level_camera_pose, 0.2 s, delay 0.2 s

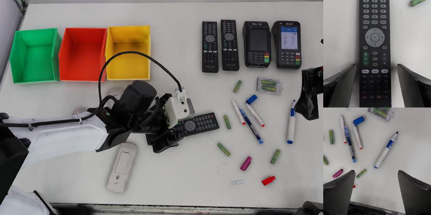R 323 528 250, -14 83 55, 97 0 24, 73. L 4 678 242, 74 65 17, 24 -2 -97, 71. Camera 703, -3 91 42, 100 4 0
R581632313486583555597500524073 L501670310574565517524498403071

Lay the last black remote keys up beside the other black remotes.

R581632312486583554597501524074 L501670311573565519525500403071
